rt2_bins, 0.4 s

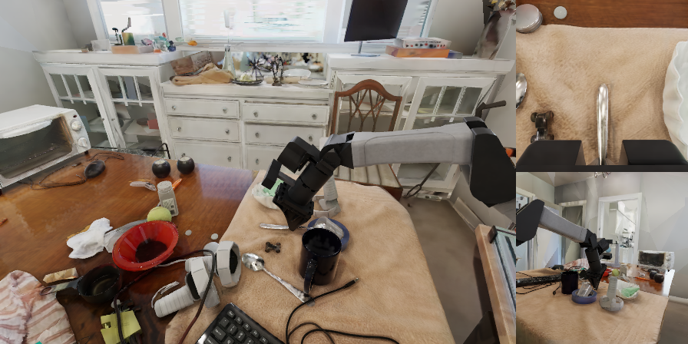R 560 67 24, 45 14 -88, 30 -95 0, 6. Camera 380 542 489, 45 -73 -51, -85 -52 0

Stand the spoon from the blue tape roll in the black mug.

0 140 144 174 145 83 145 255
